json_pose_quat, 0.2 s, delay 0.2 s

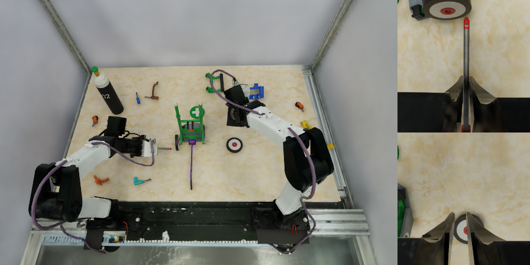R 375 -155 93, 58 1 -81, -7 -100 -6, 16. L 275 187 54, 25 -69 -68, -92 4 -39, 8. Camera -158 -46 946, 49 4 -87, 1 -100 -4
{"right": {"position": [0.375, -0.155, 0.093], "rotation": [0.019, -0.952, 0.041, -0.304], "gripper": 0.016}, "left": {"position": [0.275, 0.187, 0.054], "rotation": [0.131, 0.578, -0.710, 0.381], "gripper": 0.008}}

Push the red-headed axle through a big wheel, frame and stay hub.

{"right": {"position": [0.371, -0.127, 0.094], "rotation": [0.142, -0.908, -0.137, -0.371], "gripper": 0.015}, "left": {"position": [0.301, 0.179, 0.045], "rotation": [0.077, 0.576, -0.696, 0.421], "gripper": 0.000}}
